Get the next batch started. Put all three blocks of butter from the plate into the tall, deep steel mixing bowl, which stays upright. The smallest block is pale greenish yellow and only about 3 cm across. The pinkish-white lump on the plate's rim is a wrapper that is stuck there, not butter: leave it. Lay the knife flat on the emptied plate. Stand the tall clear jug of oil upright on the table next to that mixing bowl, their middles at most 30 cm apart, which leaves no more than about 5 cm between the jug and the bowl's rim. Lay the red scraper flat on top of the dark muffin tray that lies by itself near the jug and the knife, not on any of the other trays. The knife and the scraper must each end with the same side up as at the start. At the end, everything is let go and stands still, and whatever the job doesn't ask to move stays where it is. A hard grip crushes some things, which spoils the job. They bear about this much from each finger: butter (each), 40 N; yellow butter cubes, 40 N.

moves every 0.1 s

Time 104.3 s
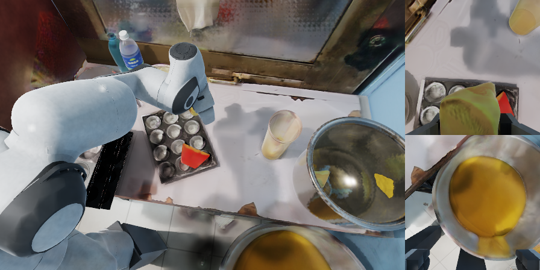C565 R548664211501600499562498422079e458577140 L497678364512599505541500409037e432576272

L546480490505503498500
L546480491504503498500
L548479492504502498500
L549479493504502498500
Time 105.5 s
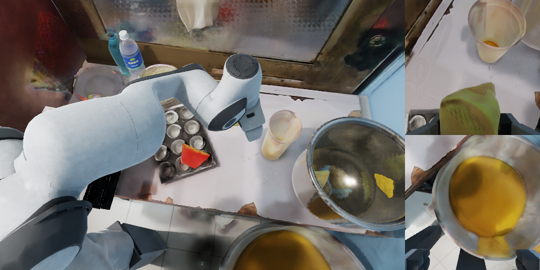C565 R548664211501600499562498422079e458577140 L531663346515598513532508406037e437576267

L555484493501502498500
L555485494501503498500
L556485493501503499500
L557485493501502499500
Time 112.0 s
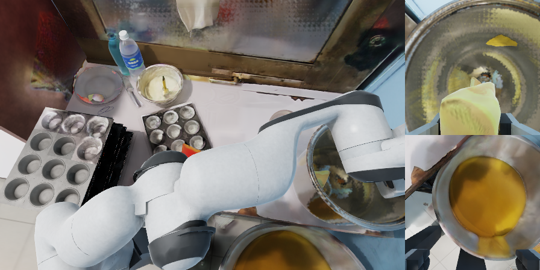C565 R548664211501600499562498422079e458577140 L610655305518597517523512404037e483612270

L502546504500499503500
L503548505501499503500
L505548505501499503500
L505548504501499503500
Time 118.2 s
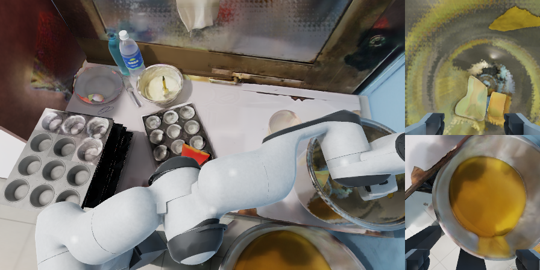C565 R548664211501600499562498422079e458577140 L613675308516597516521513403055e488622271

L478433499501498496500
L468450507500498497500
L459465514
L455479518
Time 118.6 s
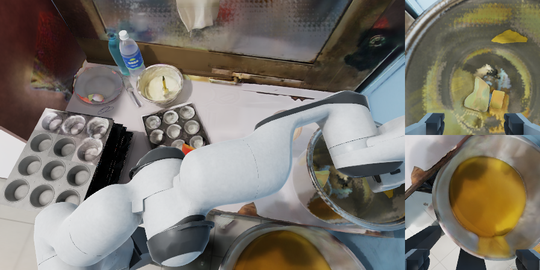C565 R548664211501600499562498422079e458577140 L608657311519597517523513404055e481610272

L452492521
L451499522
L450503522
L449505521
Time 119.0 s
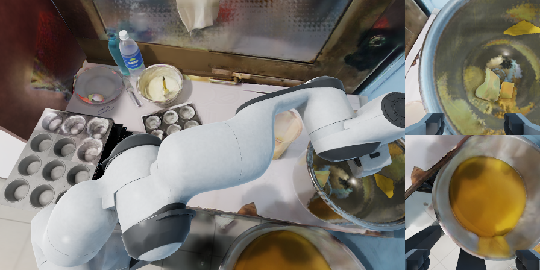C565 R548664211501600499562498422079e458577140 L598656318518597517524512404055e473601274

L447504520
L447504519
L446504517499502500510
L446504516499502500510
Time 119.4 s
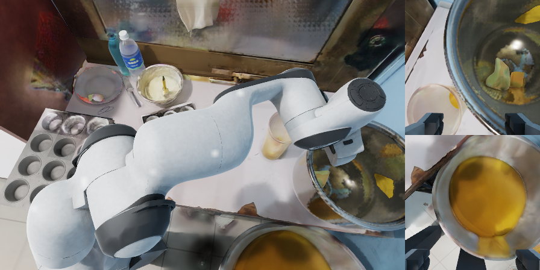C565 R548664211501600499562498422079e458577140 L584657327518597516524511404060e464592276

L447505516499502500508
L447506515
L446507514500502499500
L447507513500503500500
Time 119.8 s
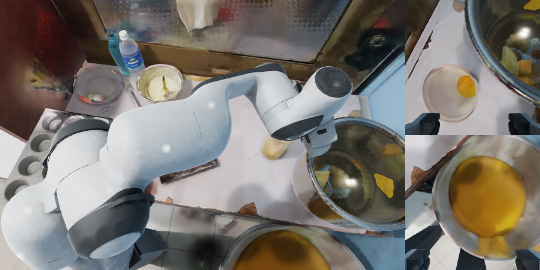C565 R548664211501600499562498422079e458577140 L571658334517597514523510403064e456587275

L446508512
L446508511499503500500
L447508511
L446508511499502500500
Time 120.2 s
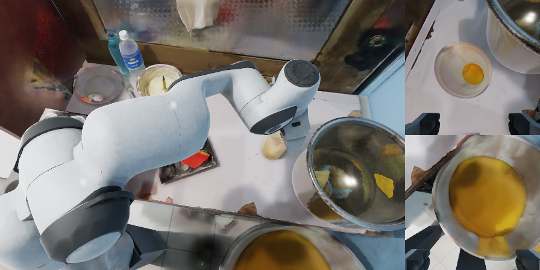C565 R548664211501600499562498422079e458577140 L559660338516598512520509402064e449583274

L446508512500502500500
L447508512500502500500
L447508513500502500500
L447508513500502500500
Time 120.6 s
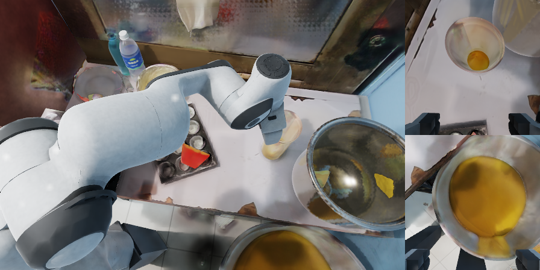C565 R548664211501600499562498422079e458577140 L543663344515598510518507402064e443579272

L448508514500502500500
L448508514500503500500
L448508514
L449508514500502499500
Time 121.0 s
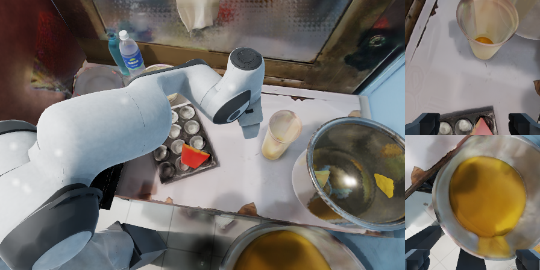C565 R548664211501600499562498422079e458577140 L529666349513599507516505401064e438577270

L449508514500502499500
L449507514500502500500
L449507513
L450507513500502500500
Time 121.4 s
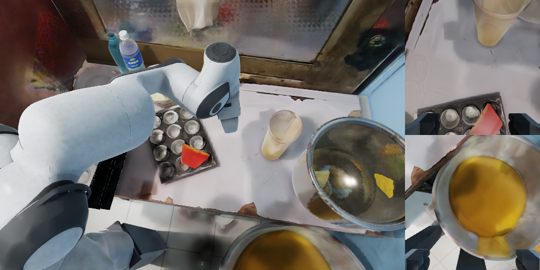C565 R548664211501600499562498422079e458577140 L516668355512599505514503401064e434576269

L450507513
L451508513500503500500
L450508514
L450508514500502500500
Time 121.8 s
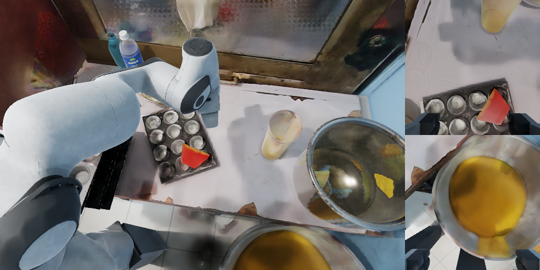C565 R548664211501600499562498422079e458577140 L502671360511599503512502401064e431575269

L451508514500502500500
L451507513500502500500
L452507513499502500500
L452507513499502500500
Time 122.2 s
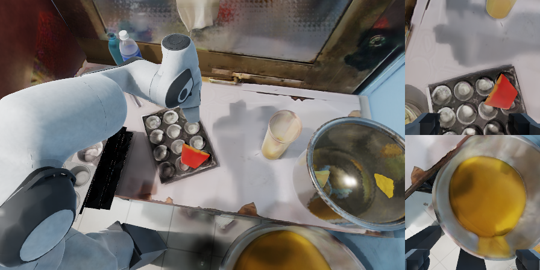C565 R548664211501600499562498422079e458577140 L488673366510599502510501401064e429575269

L452507513499502500500
L451508512499503501500
L452508512498503501500
L452508512498502501500
